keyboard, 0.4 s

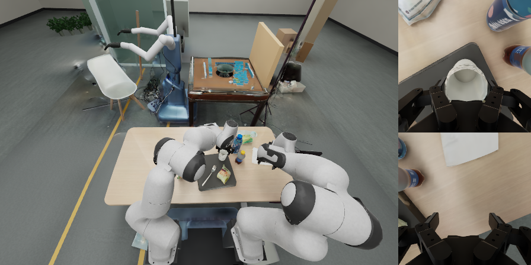R 477 921 470, 0 100 0, 91 0 -41, 85. L 213 981 606, 0 100 0, 94 0 -34, 62. Camera 1106, 2 78 63, 100 -3 0

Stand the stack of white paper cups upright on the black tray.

L> e1 z23
